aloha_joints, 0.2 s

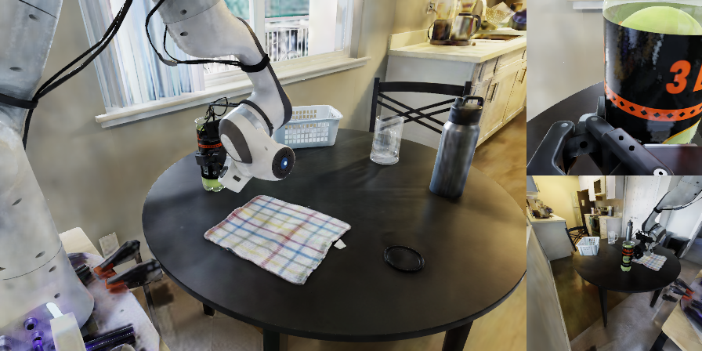R joints -6 29 3 -129 85 104 24, 498 210 114, 7 96 -26, 100 -7 0, 76. Camera 13 -577 505, 59 67 -46, 74 -67 -3
[-0.113, 0.508, 0.056, -2.247, 1.482, 1.818, 0.412, 0.86]

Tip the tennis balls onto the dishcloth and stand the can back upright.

[-0.121, 0.444, 0.042, -2.289, 1.462, 1.800, 0.436, 0.40]
